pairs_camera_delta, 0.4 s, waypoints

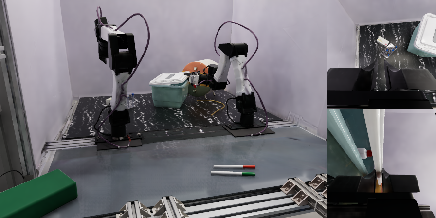R 138 -208 1531, -95 -15 26, 6 -93 -35, 15. L -290 -254 1274, -12 19 98, 99 -5 13, 20. Camera 456, 0 -95 -31

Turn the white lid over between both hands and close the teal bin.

R: position x=+4 y=+8 z=+0 rotation rx=-1.3 ry=-0.5 rz=+0.2 grip=-15 | L: position x=+0 y=+2 z=+1 rotation rx=-0.4 ry=+0.0 rz=-0.2 grip=+1
